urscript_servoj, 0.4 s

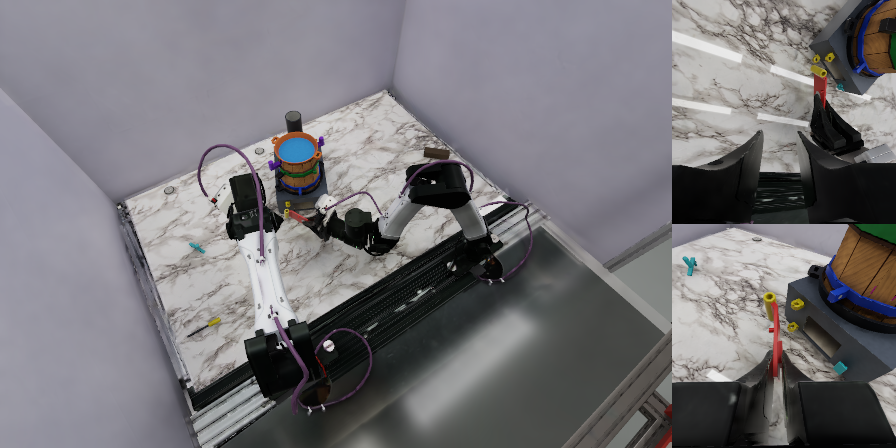R joints 58 122 49 69 29 -5, 335 84 72, 87 48 -7, 49 -86 11, 8. L joints -15 71 68 -52 -3 -40, 289 218 198, 58 -9 -81, 33 -88 34, 38. Camera -183 311 940, 45 -29 -85, -54 -84 0
servoj([1.0210, 2.1255, 0.8568, 1.2061, 0.5118, -0.0943]) # right
rq_move(231) # right
servoj([-0.2654, 1.2315, 1.1880, -0.9031, -0.0519, -0.6996]) # left
rq_move(140) # left

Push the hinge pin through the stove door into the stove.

servoj([0.9980, 2.1718, 0.8683, 1.1687, 0.5025, -0.1386]) # right
rq_move(255) # right
servoj([-0.2055, 1.2197, 1.0862, -0.9568, -0.2505, -0.9198]) # left
rq_move(141) # left
